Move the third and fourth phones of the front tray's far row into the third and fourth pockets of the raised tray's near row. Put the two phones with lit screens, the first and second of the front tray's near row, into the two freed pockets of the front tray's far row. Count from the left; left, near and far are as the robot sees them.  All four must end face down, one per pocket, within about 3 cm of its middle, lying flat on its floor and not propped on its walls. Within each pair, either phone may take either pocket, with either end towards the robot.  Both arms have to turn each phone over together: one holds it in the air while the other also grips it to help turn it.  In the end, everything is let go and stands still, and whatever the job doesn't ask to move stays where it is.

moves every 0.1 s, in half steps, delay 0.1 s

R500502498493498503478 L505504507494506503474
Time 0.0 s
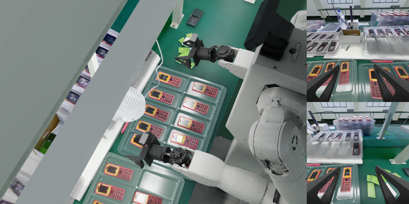C562 R528860499416538538542502591089e670849428 L476862385415538537540502591090e624848326

R502504500483496505478 L517518515488514502474
R502504498471496509490 L524522522478524504487
R504506499465494511500 L531526527474530505500
R503510495463494511500e499502504 L534528528473532507500
R502510498463494511500e500502512 L533528526473530509500
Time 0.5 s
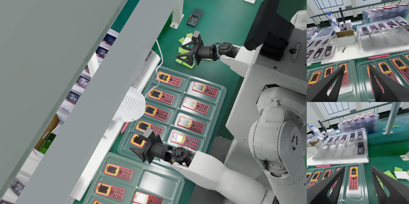C562 R528860498411537526537525589067e669849426 L480863390420539545554516582063e620847316

R504510497463492511500 L532528529473530507500
R504508499463492511500 L532526529473530507500
R502508500463494511500 L530522527471532509500
R499506494464494513500e499504514 L528522527473532509500
R499506494464494513500e506502523 L526520528473530509500
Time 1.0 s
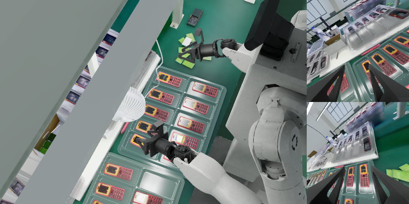C562 R529862497406533509527557577067e667850426 L488866398430544557572538559063e610844300

R504510497465492511500 L526520528473530509500
R506510501465492511500 L526520530473530509500
R502506500463492511500e505502526 L523520526471530509500
R499506496462492513500e511502535 L522518528473530509500
R503510495463490511500 L519516527473530509500
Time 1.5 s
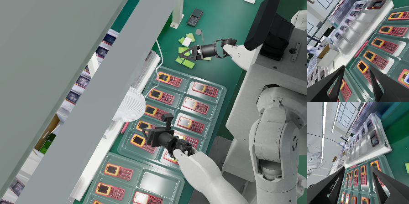C562 R529863494402521494514583554067e666850429 L495870407443552563580554527063e595841289

R506510501465492511500 L517514527474530511500
R502504502466494513500e513500536 L517514527474530511500
R499504496462494513500e521496545 L517516527474530511500
R504510497465490511500 L515514528474528511500
R510510508467492510500 L513512528474528511500
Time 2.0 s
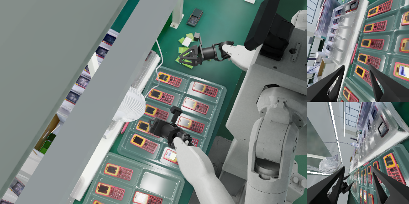C562 R529864491402505482500597523067e668851436 L501872416456562565577563492063e576838285

R504508501463492511500e511498537 L512510530474530511500
R499502496462494513500e517496546 L508510531476530513500
R503508495465490511500 L508510531476528513500
R508506513473494509500 L508512531474528511500
R503504506477496508500e515494546 L510508533476530511500
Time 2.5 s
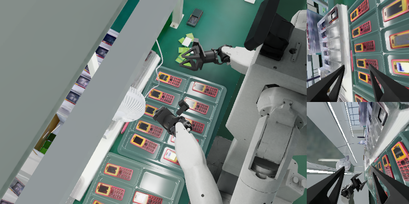C562 R530867491403488477490599491067e670850442 L507874425467573560565563458063e558837289

R500498502487498507500e528488560 L505506536476530513500
R505502505 L507508535476528513500
R508500521 L507510539478528510500
R504500511e527484556 L510508543478530510500
Re533480565 L508508541478530510500
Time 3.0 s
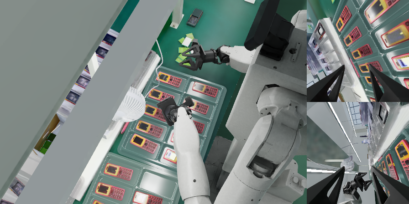C562 R529866491404482477486598483067e672849451 L511876433475583550543555429063e543838299

R506504499e531478567 L508506543478528510500
R508498519 L506508544478528510500
R501498506 L509508545478530510500
R497500493e516484544 L508508543478530510500
R496502491e518482552 L506508544478530510500
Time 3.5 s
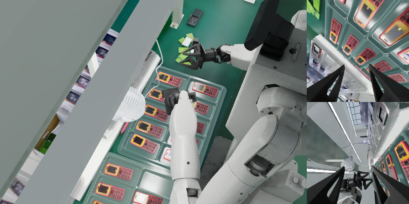C562 R530866492404482477486598483067e676847459 L515878443480591537517540410063e531839315

R503502504 L505510546478530510500
R503496518 L504512544478528510500
R499500496 L502514544478528510500
R499504486e510488533 L502516544476530511500
Re511486535 L500520543476530511500
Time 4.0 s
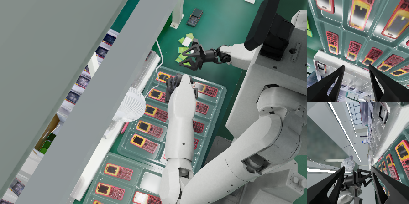C562 R530866491404482477486597483067e678845464 L516880452479595522488520403063e523839332

R503500504 L498522543478530510500
R500496510 L496528531481524508500e468480555
L495532519487516505500e471480538
R499502492 L492526512491510504500
Re506492521 L490526502494504503500
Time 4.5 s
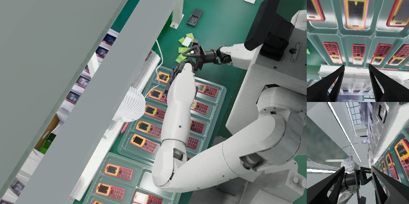C562 R530867491404483476487598483067e679843467 L516885460476596511467502406063e517835347

Re506490523 L500526498
L506528497
L507528497e492492501
L505528495e488490502
L499524496
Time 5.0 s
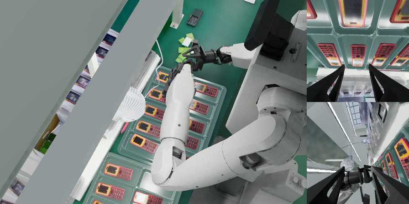C562 R530867491404483476487598483067e680842470 L516889461475596510464501407063e516835348

L493514497
L497512496
L499510496
L501510496
L501510496
L501510494
L501508496
L502506498
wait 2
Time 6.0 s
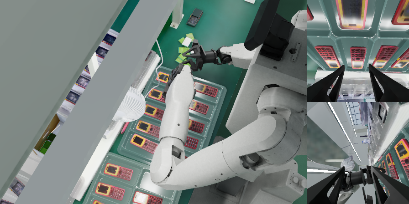C562 R530866491404483477487598483067e680842470 L516891461475596510465500406063e515834348

hold
L502518498
L504536497500504500500
L505548493
L507548493498504498500
L503540495
L502534498
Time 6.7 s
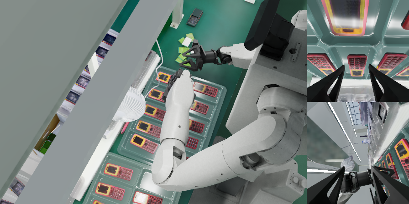C562 R530866491404483477487598483067e680842470 L516900460476596511464501407063e516835347

Re502496512 L502526498
Re502494512 L503522495
L503514495498500500467
L504508497498500500467
L506508501502502498481
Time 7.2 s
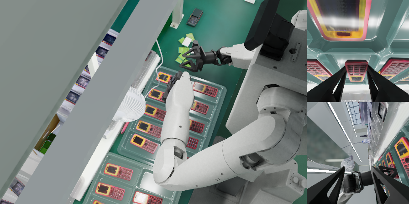C562 R530867490404483476487597482067e680842471 L515904460475596510464500407049e517836347

L504508499502502498482
L504508501502502498482
L507486503
L507466503
L502462502511502494490
L499466504521504490490
L491466498528504485490
L494468489529506482490
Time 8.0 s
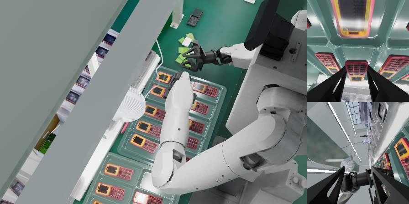C562 R530867491404483476487598482067e680842471 L517897462482596521461513409049e516835343

L497470484531506482490
L501470486531506482490
L501468486531506480490
L502468487533506480490
L501468486533506482490
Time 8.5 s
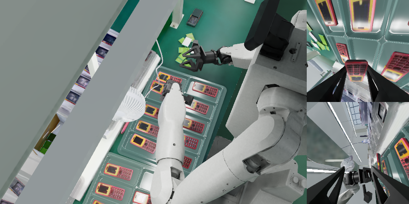C562 R530867491404483476487598482067e680842471 L517888461500586550461546420049e515831326

L503470481531506482490
R493502485 L507470482531506480490
R487504472 L503468485531506480490
R479506451 L503470483531506480490
R472508438 L505470483533506480490
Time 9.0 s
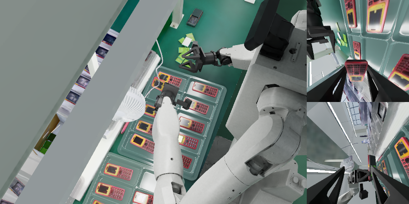C562 R529868489404483477487598483067e680842470 L518879460518565574467575442049e518828312

R469506431 L506472480531506480490
R470502437 L506476480527506483490
R478498461 L502488487517502491490e517504481
R482498469 L500490490515502491490e515506485
R484498470 L506486491518504488490
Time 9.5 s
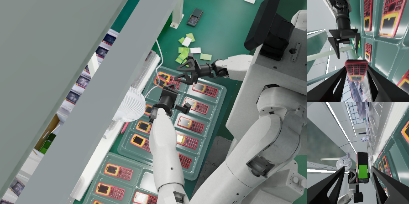C562 R524870474404483477487597482067e676846464 L520872457529542586477590464049e521827305

R484498470 L506488491515504491490
R484498470 L502492491511502494490
R487500476 L499490494509502494490
R489496484 L499490494507502495490
R489494486 L499490494507502497490
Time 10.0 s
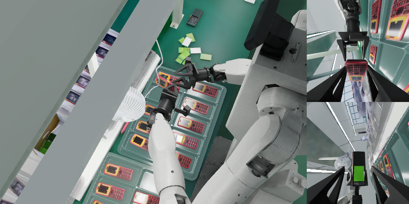C562 R521871469404483477487598482067e674847461 L521869455534529589483595475049e523828303

R487494486 L501492494509500496490
R487492484 L501492496509502496490
R487490484 L503494495507502495490
R492492487e493506483 L499496496
R495494493e495504485
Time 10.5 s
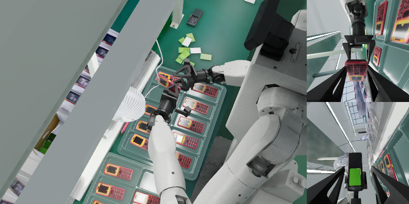C562 R519870467404483477487598482067e673848459 L522867455537521590486597483049e524828302

R497496494
R497496496
R499498496
R499498496
R499498496
hold
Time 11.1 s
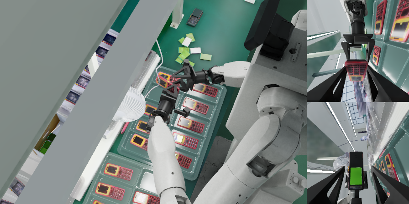C562 R518870466404483477487598482067e672849458 L522867454536522591486597482049e524828302

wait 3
R477490496
R452480493
R453476487
R465482478
R482494481
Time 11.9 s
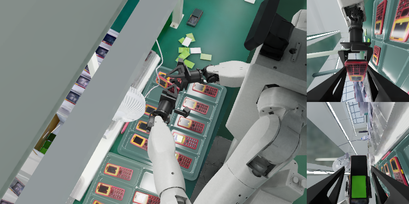C562 R511866464404482476486598483067e667851457 L521867454536522591486597482049e524828302

R489500486
R495500495500502500463
R498502500500502498462
R500502502500500500477
R500500502500500500481
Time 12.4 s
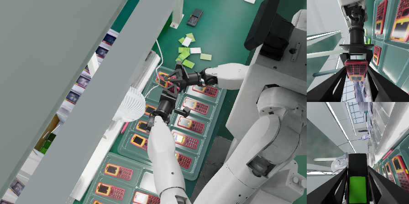C562 R510866461404483476487598482049e666851455 L521867454536521591486598483049e524828302

R500502502500502500481
R498500502500502500481
R500500502512500490490 L502500502512500490490
R500502502527500479490 L502500502527500481490
R500500502532500476490 L509498502534500473490
R505498503532500478490e515492515 L509504506530500474490
R505498503532500478490e510494512 L509504506530502476490
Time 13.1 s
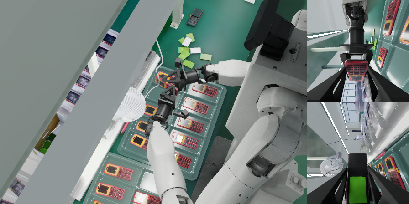C562 R509867460403501474501600500049e668851458 L521867454537500593500600501049e527831304

R503494504530500478490 L507502507532502476490
R501494504518500488490 L507504507517502485516
R500496502506500497490 L507504507503500495516
R500496500 L507500505500500500513
hold
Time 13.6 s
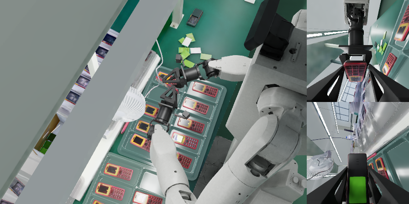C562 R509867461404518477514598517049e669850460 L522867455537479591513598517063e531837309

hold
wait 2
R505496505 L492504489
R508494513 L484506479
R506494521507500497490 L486508478489500506500
R504496530517498493490 L490510479478498512500
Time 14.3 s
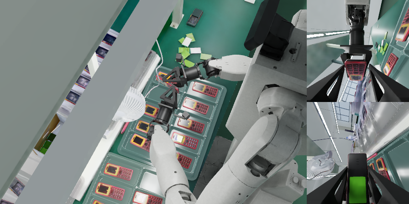C562 R510866462404518477514598517049e669850461 L522867453537480591513598517063e530836307

R486496533524498489490 L492506477471496518500
R472494536528498487490 L492498479469496520500
R460488536528498489490 L492502477467496520500
R457486532528496489490 L490506478467494520500
R457494529528496487490 L490506479469496520500
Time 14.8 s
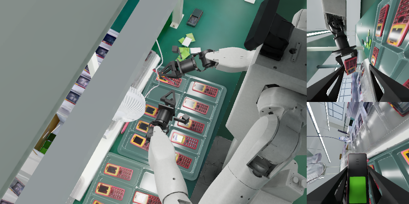C562 R505866471407533482525590536049e664850469 L520871448535513593496599488063e527829298

R457494529528496487490 L492506481469496520500
R455494531528498489490 L491508483467496520500
R455498531530498486490e439508524 L491508485467496518500
R455500529530498486490e437508520 L490508488467496518500
R453496529528498489490 L492508487469496520500
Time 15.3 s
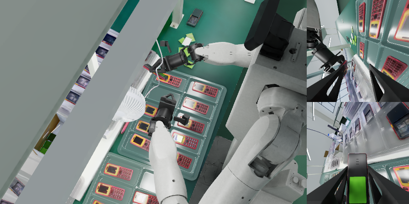C562 R496866478413548491535574558049e651852477 L517875443525547585480588457063e524823294

R452498527528498487490 L494510489469496520500
R452498527528498487490 L492512489467496518500
R451498530528498489490 L493512493467498518500
R451498532528498487490 L492508500469498520500
R453500529528500487490 L495506505471498520500e491518536
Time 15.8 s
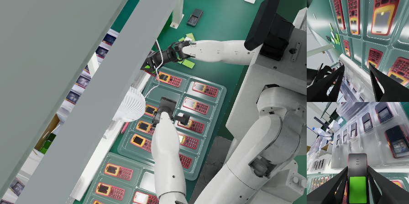C562 R485866483420560502541553574049e636852483 L514880439511575566468565431063e520821296

R451498530528500487490e432498507 L494510503471496518500e494522542
R450500526528498487490 L496514503469496518500
R449502522528498487490 L495512505469498518500
R451502523528498487490 L492508510469498520500
R453502529528500487490 L490508510469496520500
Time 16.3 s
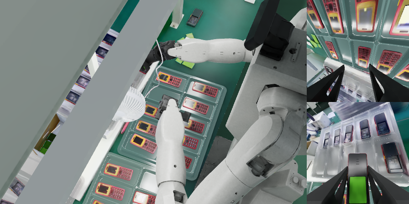C562 R474868489428567517545527585049e620851486 L512884437494592540462535414063e517825307

R452504527528500487490 L492510512469498520500
R454506527528500487490 L490512512469498518500
R468502516517500493490 L494506513484498511500
R476508513511500496490 L495502515491500508500
R480514514511500494490 L490508502487498508500
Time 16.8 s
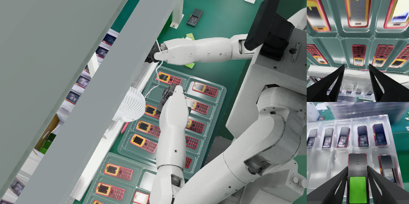C562 R465870494434569530546505588049e607848488 L509886438480596517461508408063e515829321

R483524515511500492490e476498490 L493510503487498507500
R485508509507500497490e483502487 L500504510494500503500
R492510500 L501508508
R494512501 L500514502
R497514505 L500518500
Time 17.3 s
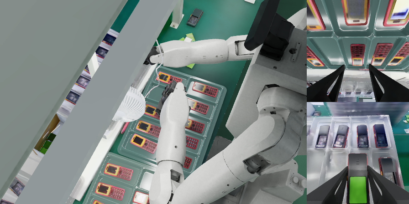C562 R462874495436569534546499589049e604848487 L508888438476596510462501407063e514830325

R497514507 L502516500
R497514505 L504516501
R497514505 L504518501
R497508507 L504512501
R497500505 L504506501
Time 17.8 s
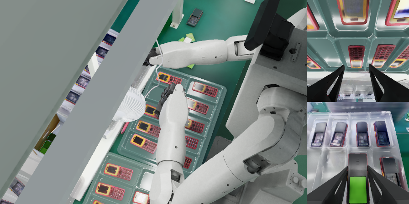C562 R462878496437570534546499589049e604848487 L507891438475596510462500407063e515830325

R497496505 L504502501
R499496504 L504502501
R499498504 L504502501
R499500504
hold
hold
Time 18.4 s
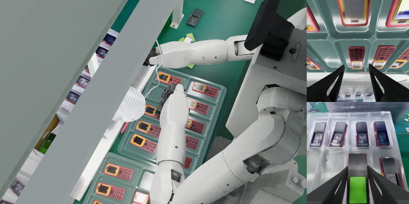C562 R462878496437569534546498589049e604848487 L508892438476596510462500407063e515831325

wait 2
R496512503 L504516499
R495524505 L508530499
R497532505 L510540498500502500500
R496534503 L510542498
R496532503 L504536497
R494532503 L500532500
